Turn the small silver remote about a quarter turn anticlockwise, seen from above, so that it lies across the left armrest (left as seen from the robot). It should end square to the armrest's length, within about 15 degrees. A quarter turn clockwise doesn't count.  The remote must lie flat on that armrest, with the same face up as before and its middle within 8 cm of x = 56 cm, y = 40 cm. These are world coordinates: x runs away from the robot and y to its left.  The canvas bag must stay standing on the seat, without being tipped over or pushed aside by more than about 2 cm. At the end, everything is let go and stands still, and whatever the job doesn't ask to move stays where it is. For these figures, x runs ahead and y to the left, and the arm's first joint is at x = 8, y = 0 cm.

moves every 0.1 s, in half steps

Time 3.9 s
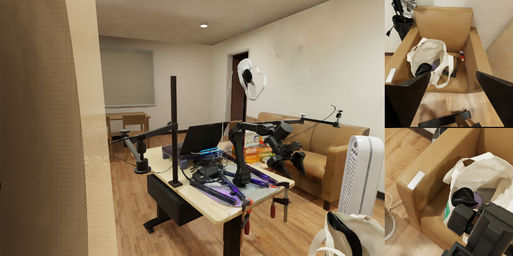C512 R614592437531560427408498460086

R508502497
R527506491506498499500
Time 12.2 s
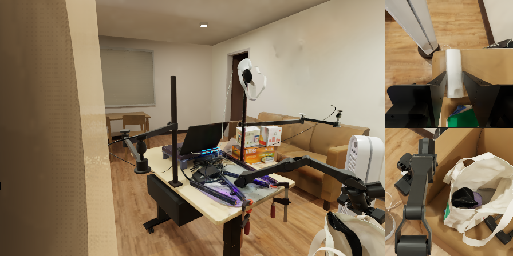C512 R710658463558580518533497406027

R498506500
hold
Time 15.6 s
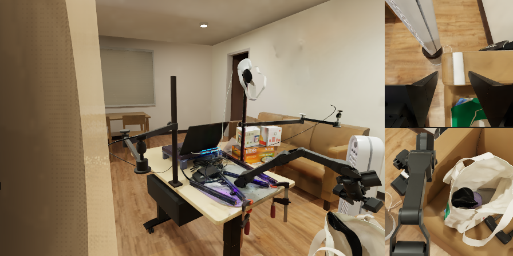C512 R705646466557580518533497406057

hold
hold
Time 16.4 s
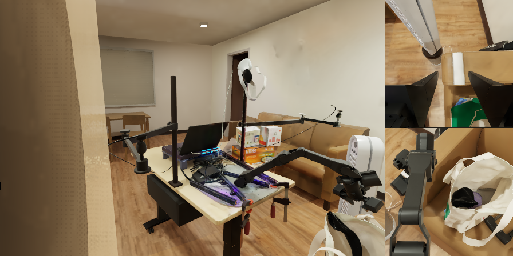C512 R705646465557580518533497406057

done
